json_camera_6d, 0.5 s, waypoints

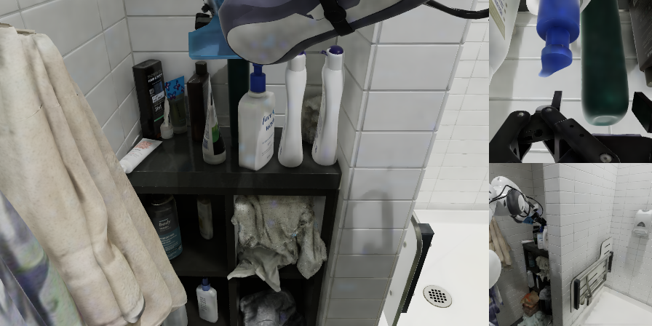R -6 -222 712, 9 20 98, -99 -4 10, 74. Camera 522, -1 -85 -53
{"arm": {"position": [-0.006, -0.222, 0.712], "rotation": [-0.059, 0.980, -0.191, -0.994, -0.041, 0.097], "gripper": 0.074}}

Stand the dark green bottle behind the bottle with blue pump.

{"arm": {"position": [-0.011, -0.223, 0.726], "rotation": [-0.058, 0.982, -0.178, -0.996, -0.044, 0.082], "gripper": 0.074}}
